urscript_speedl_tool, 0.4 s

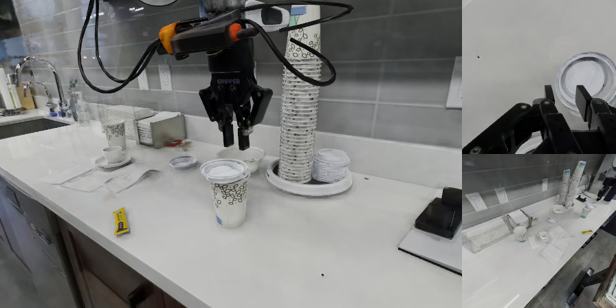R 2 139 448, 2 100 -2, -78 3 63, 29. Camera 341, -2 34 94, 100 5 0

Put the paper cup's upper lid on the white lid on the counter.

speedl(in_tool([-0.001, 0.001, 0.001, -0.01, -0.01, 0.00]), a=5)
rq_move(169)
